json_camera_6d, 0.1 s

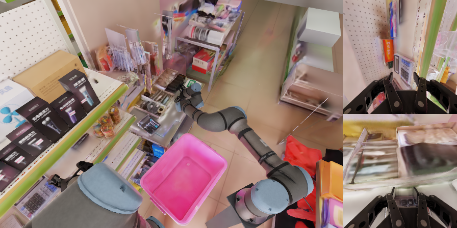R 49 -137 1589, -47 22 85, 58 -65 49, 57. L -496 316 755, -81 23 55, 52 71 47, 66. Camera 1186, 0 -61 -79
{"right": {"position": [0.049, -0.137, 1.589], "rotation": [-0.662, -0.729, -0.173, 0.583, -0.647, 0.492], "gripper": 0.057}, "left": {"position": [-0.496, 0.316, 0.755], "rotation": [0.278, -0.666, 0.692, 0.522, 0.709, 0.473], "gripper": 0.066}}

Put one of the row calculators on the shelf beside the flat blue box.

{"right": {"position": [0.047, -0.136, 1.591], "rotation": [-0.661, -0.729, -0.174, 0.582, -0.646, 0.493], "gripper": 0.056}, "left": {"position": [-0.496, 0.316, 0.754], "rotation": [0.278, -0.666, 0.692, 0.523, 0.709, 0.473], "gripper": 0.065}}
